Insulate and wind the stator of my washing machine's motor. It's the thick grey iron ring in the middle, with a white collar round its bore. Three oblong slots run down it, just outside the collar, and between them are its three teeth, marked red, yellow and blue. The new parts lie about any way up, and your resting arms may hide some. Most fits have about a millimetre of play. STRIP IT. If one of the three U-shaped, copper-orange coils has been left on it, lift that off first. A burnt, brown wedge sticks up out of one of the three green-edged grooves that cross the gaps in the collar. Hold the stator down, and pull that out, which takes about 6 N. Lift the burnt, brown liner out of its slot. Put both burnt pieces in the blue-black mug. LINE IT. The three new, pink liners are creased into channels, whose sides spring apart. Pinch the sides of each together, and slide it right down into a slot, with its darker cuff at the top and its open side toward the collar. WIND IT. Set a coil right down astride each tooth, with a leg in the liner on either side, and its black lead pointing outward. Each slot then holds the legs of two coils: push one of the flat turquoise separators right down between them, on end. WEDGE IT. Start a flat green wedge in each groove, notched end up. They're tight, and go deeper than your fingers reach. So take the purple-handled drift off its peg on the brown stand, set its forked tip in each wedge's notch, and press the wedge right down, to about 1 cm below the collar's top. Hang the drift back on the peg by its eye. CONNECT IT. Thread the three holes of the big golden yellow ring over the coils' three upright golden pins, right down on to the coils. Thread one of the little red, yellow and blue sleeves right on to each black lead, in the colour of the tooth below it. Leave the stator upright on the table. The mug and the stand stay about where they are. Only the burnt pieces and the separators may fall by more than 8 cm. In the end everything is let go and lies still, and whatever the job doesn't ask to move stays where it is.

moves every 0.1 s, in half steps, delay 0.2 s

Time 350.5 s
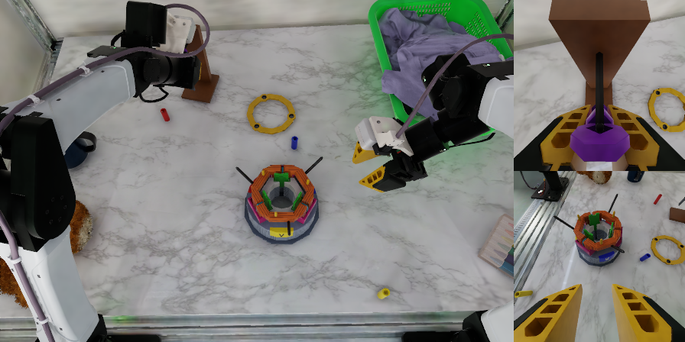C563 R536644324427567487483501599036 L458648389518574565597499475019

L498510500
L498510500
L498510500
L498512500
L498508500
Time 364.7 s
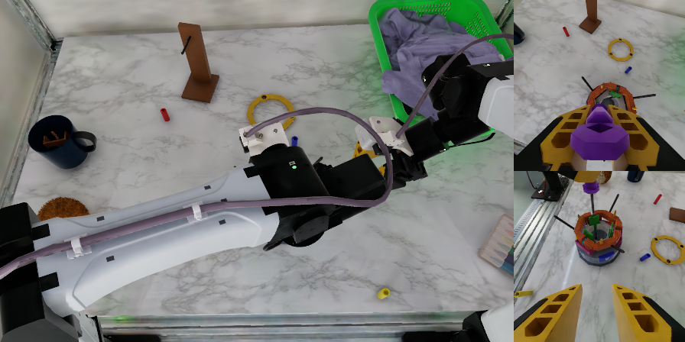C563 R536644324427567487483501599036 L498632317478573565595500532019

L508546498498500499490
L509548502
L511550502
L508558500
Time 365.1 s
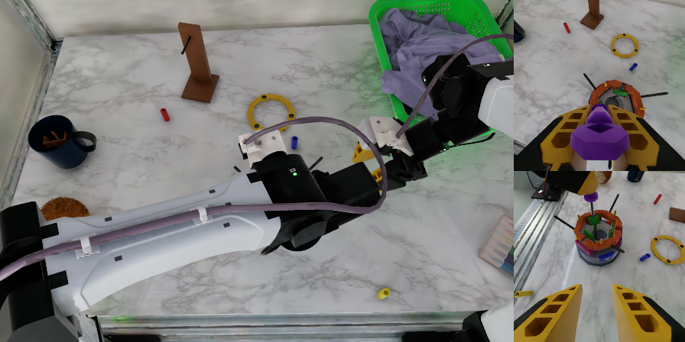C563 R536644324427567487483501599036 L497636317477574564595501532019

L510560500
L508558498
L507556494496502499490
L507544494
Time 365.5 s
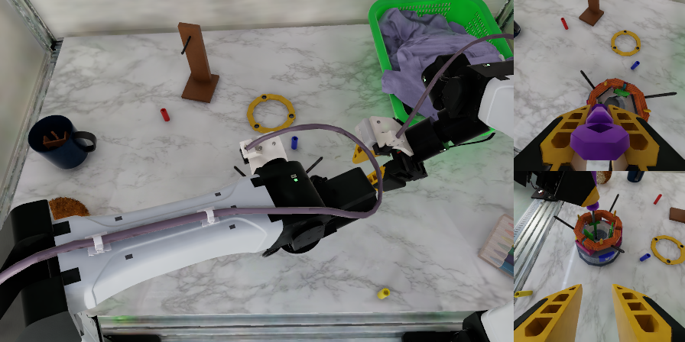C563 R536644324427567487483501599036 L497641317477573564594501533019

L507536494
L507530494
L507530494
L507530494
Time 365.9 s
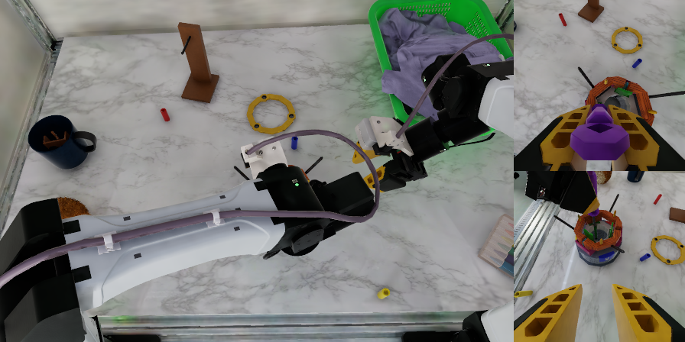C563 R536644324427567487483501599036 L497643317477574564594501533019

L507530494
L506526492
L504526491
L502526491494502501490
L502526491494502501490
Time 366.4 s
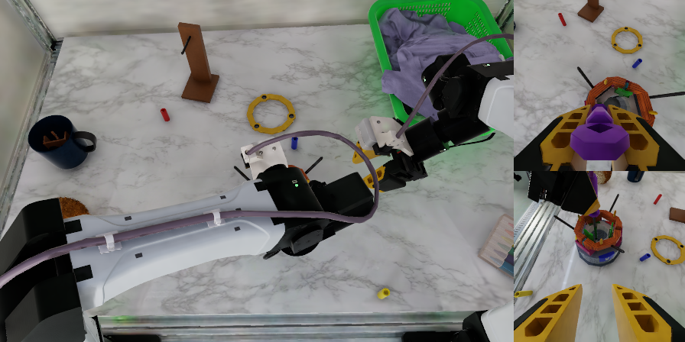C563 R536644324427567487483501599036 L497644317477573564595501532019

L502526491494502501490
L502526491
L502526491
L502526491
L502526491
L502526491
L501516494496500501490
L497508497499500502490
L497498497
L498488499
L498480499
L500472498
L496460499
L491448498501500504490
L489430498
L487414497501500506490
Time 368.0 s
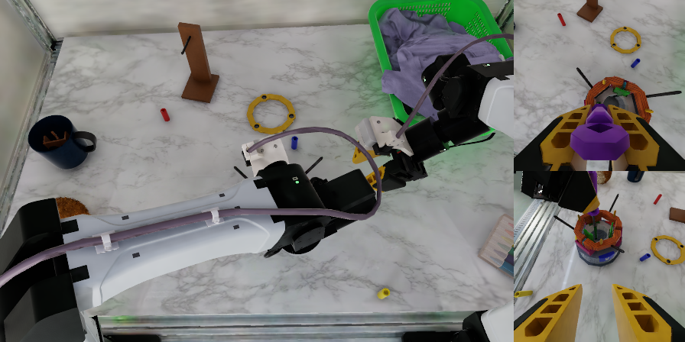C563 R536644324427567487483501599036 L498641317478574563595501532019

L493408497499504504490
L495412497499508502490
L509440496493526504490
L521464495487542505490
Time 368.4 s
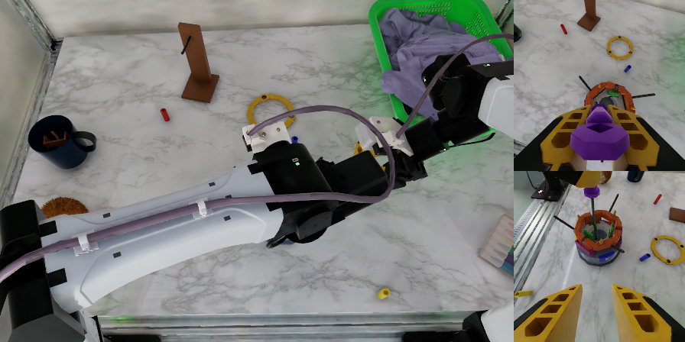C563 R536644324427567487483501599036 L500630318480575563595498531019

L528472496488552501490
L537466500492556492490
L540458503501556485490
L542454505504558483490
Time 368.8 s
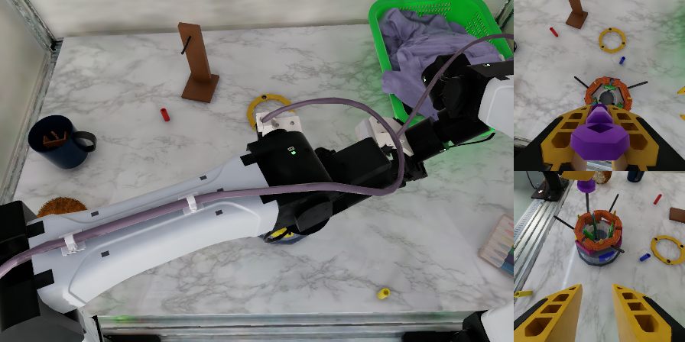C563 R536644324427567487483501599036 L503630317488580558599507511018

L546454506510560481490
L549454507512560481490
L553450508517560477490
L556444510521560477490
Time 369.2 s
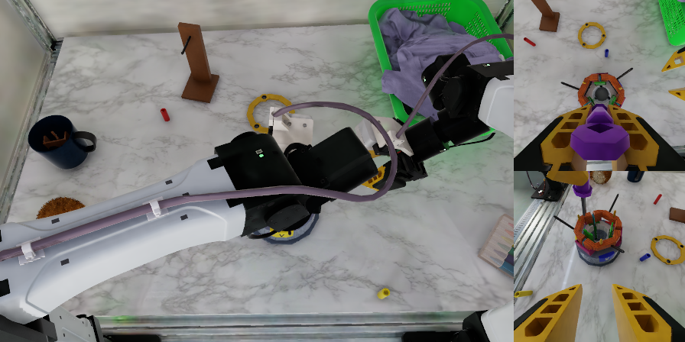C563 R536644324427567487483501599036 L506630316504582557599505486018

L549446509525554476490
L545444510527550475490
L537456510525538476490
L531464511523528476490
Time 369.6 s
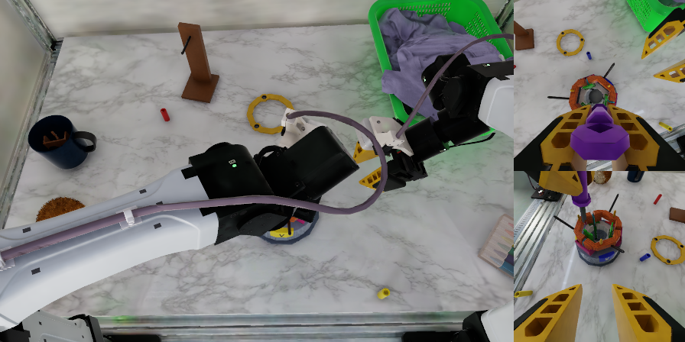C563 R536644324427567487483501599036 L510632315521581555592504460019

L525472509517516477490
L520476508514510480490
L519462510513504478490
L519452512513502478490
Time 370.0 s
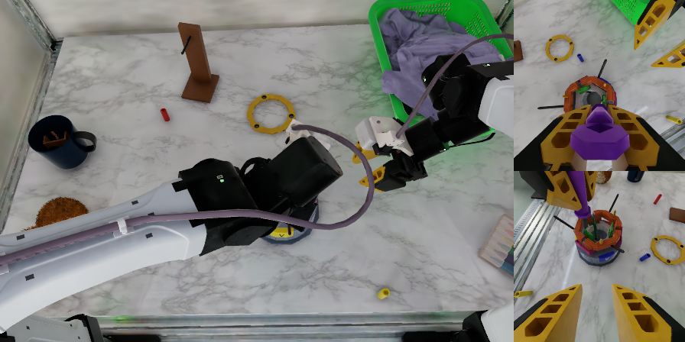C563 R536644324427567487483501599036 L511637314529579554585505448019

L519446512513500476490
L517444512511500477490
L515446511511500479490
L515448511511500479490
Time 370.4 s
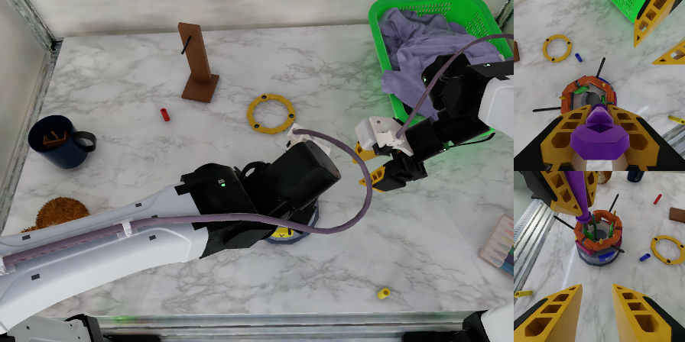C563 R536644324427567487483501599036 L512637314530579554585505447019

L514452509510500481490
L512466507507500486490
L509484504504500493490
L504496501
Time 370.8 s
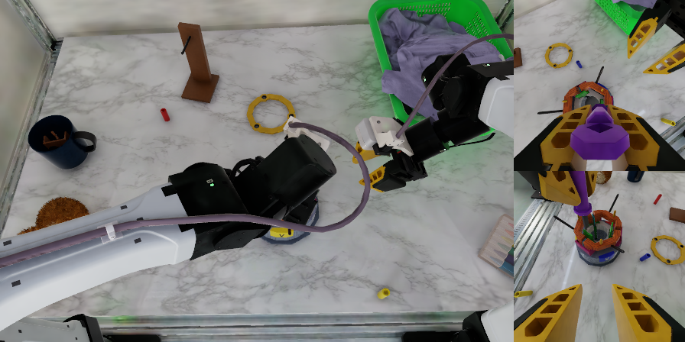C563 R536644324427567487483501599036 L513631316536574557585500447019

hold
hold
hold
hold
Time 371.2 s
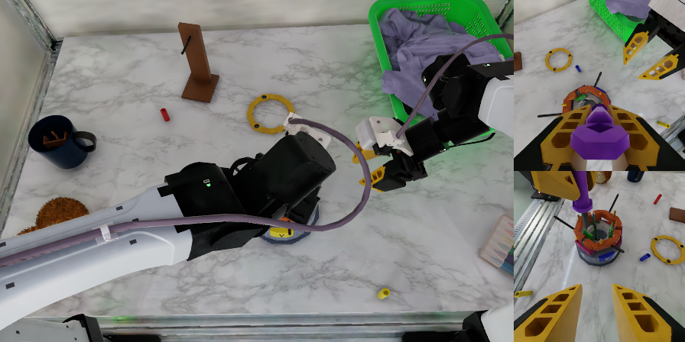C563 R536644324427567487483501599036 L514631316537573558585499447019

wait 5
L500512498
L500520498
L497532497
L497536497
L497534497499500502490
L493536496495500505490
L490542494496500507490
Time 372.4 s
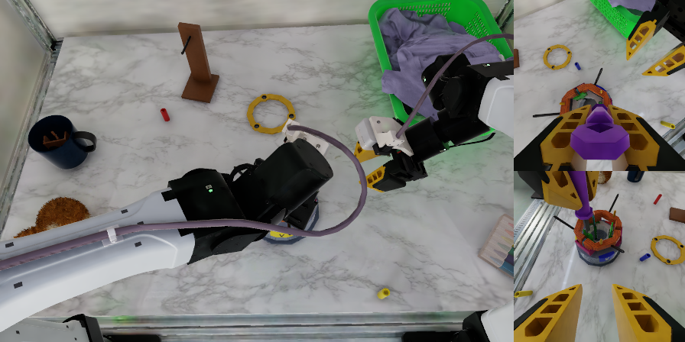C563 R536644324427567487483501599036 L513634316537573558585499447019

L492550494496500507490
L492558492494502508490
L492562494494500508490
L492564492494502510490
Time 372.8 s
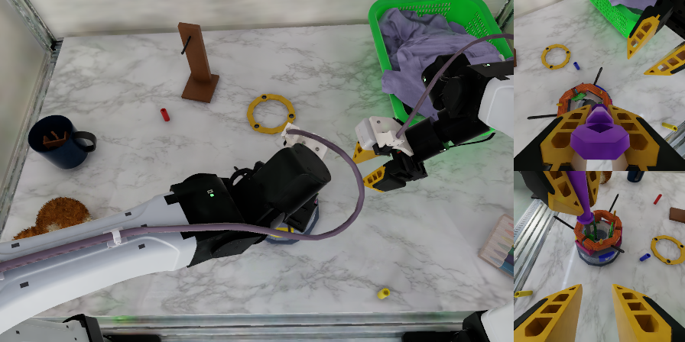C563 R536644324427567487483501599036 L513637316537572559585499447019

L494568493494502510490
L492568492493502512490
L489568490491502514490
L489560490491502514490
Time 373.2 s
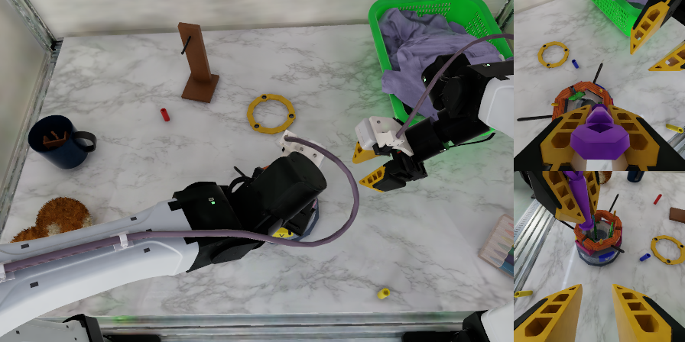C563 R536644324427567487483501599036 L513640316538571559585498447019

L489554490491502512490
L489550490491502512490
L489550490491502512490
L489550490491502514490
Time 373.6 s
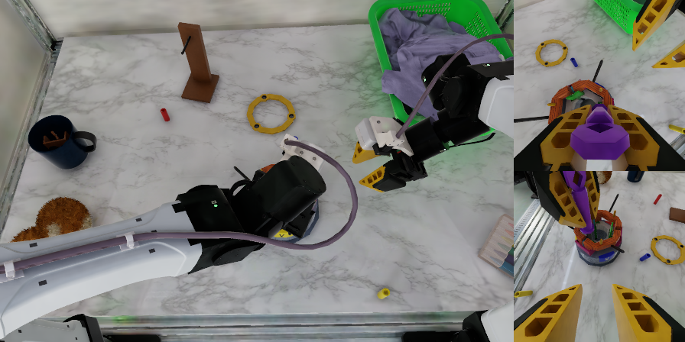C563 R536644324427567487483501599036 L513642316538571559585498447019

L489550490491502514490
L488544491491500512490
L488530491492500510490
L488528491494500510490
